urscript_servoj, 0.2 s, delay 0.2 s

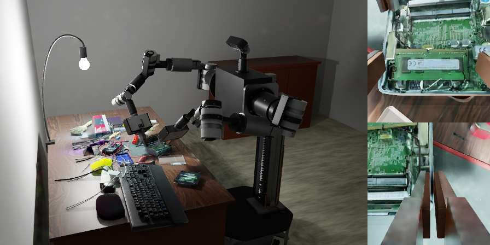R joints 5 85 -24 -56 143 62 -78, 526 -76 44, -21 53 -82, 93 37 0, 3. L joints -17 84 27 -113 -49 35 -64, 451 -18 58, 33 -59 -74, -92 -37 -11, 69. Camera 947 1676 824, -32 -88 -34, -94 34 0
servoj([0.0808, 1.4844, -0.4156, -0.9818, 2.5009, 1.0735, -1.3626]) # right
rq_move(245) # right
servoj([-0.3053, 1.4582, 0.4798, -1.9791, -0.8637, 0.6173, -1.1209]) # left
rq_move(17) # left

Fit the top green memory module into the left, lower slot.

rq_move(255) # right
servoj([-0.2794, 1.4549, 0.4662, -1.9762, -0.8565, 0.6364, -1.1065]) # left
